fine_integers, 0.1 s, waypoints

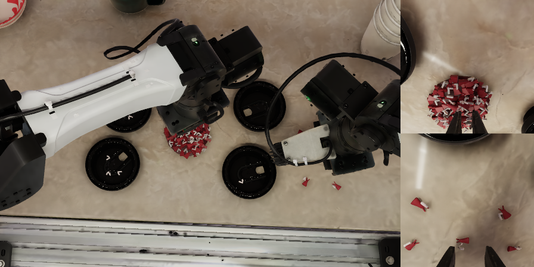R 183 -221 30, 6 5 -100, 98 21 7, 32. L 235 8 35, -1 1 -100, 48 -88 -2, 13. Camera 1 6 860, 24 -2 -97, -1 -100 1
18316,-22150,3038,19648,24332,1191,3193,23490,763,3545,-30303,-7680,147,1309

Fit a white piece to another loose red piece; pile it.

18303,-22097,3024,19652,24393,1135,3198,23581,576,3630,-30506,-7848,36,975
